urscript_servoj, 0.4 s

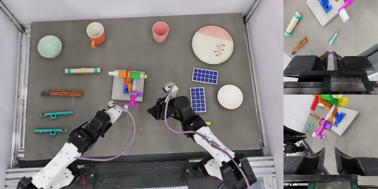R joints 29 72 35 6 -22 24, 271 -70 131, 51 71 -47, 47 -70 -54, 34. L joints -42 63 47 -37 -9 6, 222 149 127, 53 -27 -81, -66 -73 -19, 16. Camera -14 -11 1441, 26 -1 -97, -5 -100 0
servoj([0.4998, 1.2538, 0.6182, 0.1059, -0.3782, 0.4275]) # right
rq_move(155) # right
servoj([-0.7411, 1.1035, 0.8126, -0.6499, -0.1586, 0.1072]) # left
rq_move(207) # left

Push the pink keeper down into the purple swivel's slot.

rq_move(153) # right
servoj([-0.8591, 1.0688, 0.7899, -0.3578, -0.4068, -0.0584]) # left
rq_move(255) # left
